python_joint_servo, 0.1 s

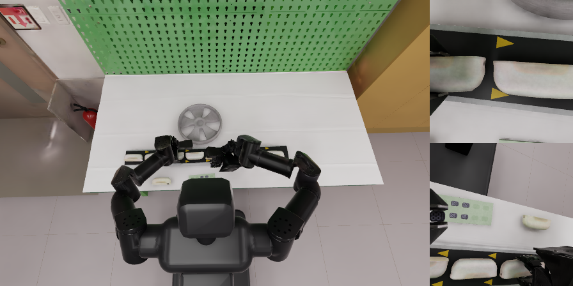R joints -61 -40 86 -105 -26 37 46, 390 -23 204, -10 49 -86, 98 19 0, 12. L joints -44 30 -69 -71 -18 44 -66, 484 214 66, 0 -3 -100, -99 -13 1, 39. Camera -23 -20 1427, 40 -1 -92, 0 -100 1
right.servo_j([-1.063, -0.702, 1.506, -1.836, -0.454, 0.650, 0.798])
right.gripper.move(0.012)
left.servo_j([-0.763, 0.517, -1.209, -1.243, -0.315, 0.765, -1.157])
left.gripper.move(0.039)

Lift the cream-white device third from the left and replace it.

right.gripper.move(0.000)
left.servo_j([-0.776, 0.590, -1.201, -1.397, -0.327, 0.804, -1.193])
left.gripper.move(0.000)
